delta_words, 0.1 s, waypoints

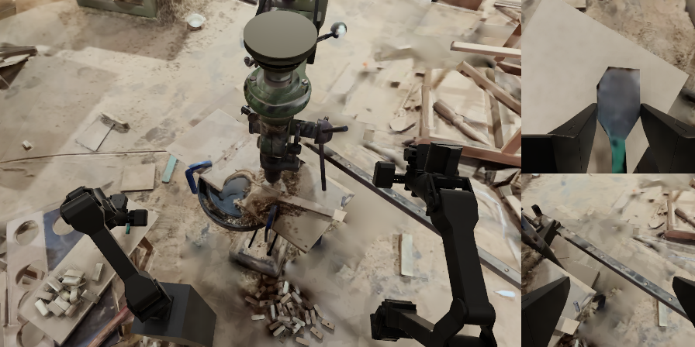R 376 704 430, 6 67 74, 100 0 -8, 86. L -496 1153 472, -1 94 35, 100 0 2, 33. Camera 979, 1 86 51, 100 -1 0

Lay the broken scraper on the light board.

R right 0 tipaway 0 L left 15 down 32 near 28 ccw 2 close 33
